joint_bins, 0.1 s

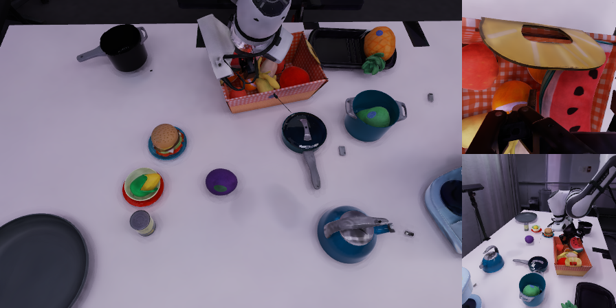R joints -27 33 18 -115 -24 119 -101, 464 -114 87, -44 -13 -89, -83 -30 46, 79. Camera 1074 -137 721, -45 0 -89, 1 100 0

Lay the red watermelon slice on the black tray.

128 128 128 128 128 128 128 227
